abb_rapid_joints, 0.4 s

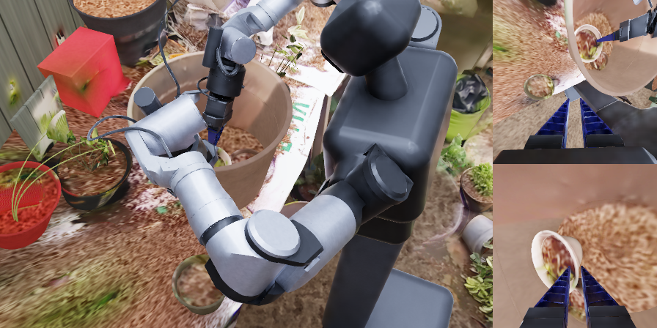R joints 81 -167 -84 -92 -123 39 -52, 407 6 136, 8 54 -84, 11 -84 -53, 22. L joints 50 121 78 -109 133 83 67, 303 226 330, 2 -34 -94, -24 -92 32, 23. Camera -43 785 1269, 24 -55 -80, -92 -40 -1
T_ROB_R: MoveAbsJ [80.9,-166.8,-83.7,-91.7,-122.9,39.0,-51.6], vmax, fine, tool0;
T_ROB_R: g_MoveTo 22.2;
T_ROB_L: MoveAbsJ [49.6,121.2,77.6,-109.4,133.0,82.7,66.9], vmax, fine, tool0;
T_ROB_L: g_MoveTo 22.9;

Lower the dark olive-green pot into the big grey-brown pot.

T_ROB_R: MoveAbsJ [77.0,-159.7,-86.1,-95.7,-125.9,44.8,-51.7], vmax, fine, tool0;
T_ROB_R: g_MoveTo 22.3;
T_ROB_L: g_MoveTo 22.7;
